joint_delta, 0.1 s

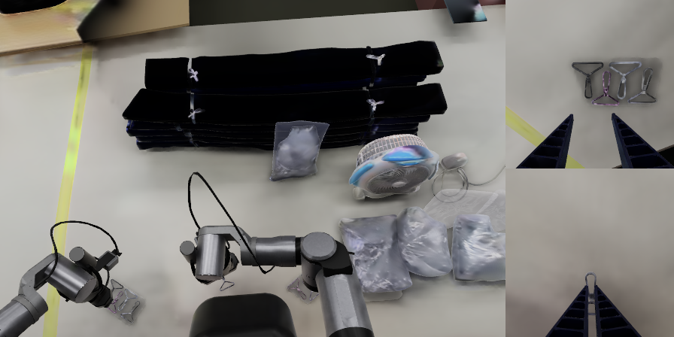R joints -77 -16 75 -83 -66 83 -30, 310 48 51, 7 3 -100, 41 -91 0, 9. L joints -31 91 -50 -112 76 62 89, 273 400 70, 3 2 -100, -58 -81 -4, 50. Camera 50 -44 1299, 44 -2 -90, -8 -100 -1

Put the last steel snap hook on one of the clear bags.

R498488496482497507505491 L499524509478516502498501
